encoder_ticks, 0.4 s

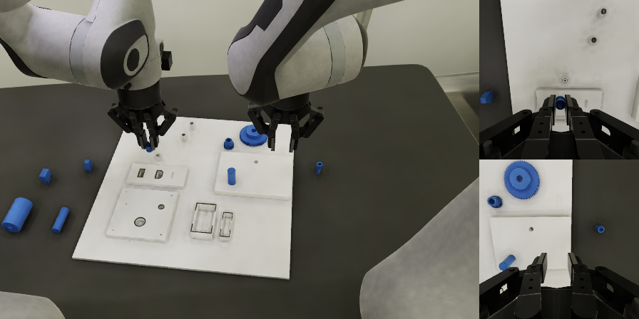R joints 14 -3 -2 -152 0 150 -17, 412 -163 113, 0 0 -100, -26 -96 0, 27. L joints -4 15 -14 -134 8 148 -55, 487 88 84, -1 2 -100, -25 -97 -2, 12. Camera -151 5 702, 67 -10 -74, -15 -99 0
2205,2017,2028,315,2043,3750,1849,27,2001,2214,1891,520,2142,3727,1421,12

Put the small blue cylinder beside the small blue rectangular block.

2251,2050,2077,348,2045,3750,1942,32,2066,2149,1901,432,2087,3762,1546,0
